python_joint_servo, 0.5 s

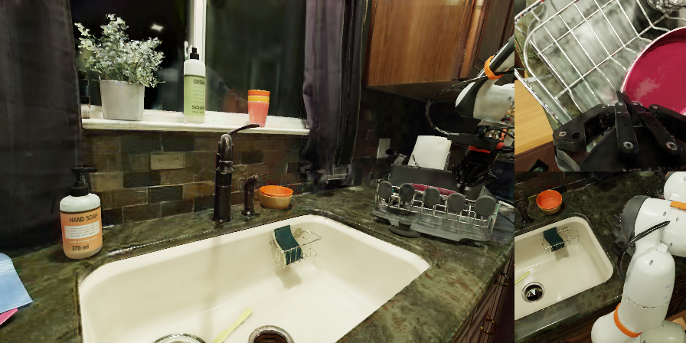R joints -26 16 -24 -116 26 126 39, 419 -406 111, 15 19 -97, 96 -27 10, 3. Camera 119 603 295, 82 -54 -19, -54 -84 7
arm.servo_j([-0.456, 0.282, -0.418, -2.026, 0.452, 2.205, 0.675])
arm.gripper.move(0.003)

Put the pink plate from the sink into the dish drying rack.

arm.servo_j([-0.457, 0.279, -0.417, -2.035, 0.452, 2.209, 0.673])
arm.gripper.move(0.030)
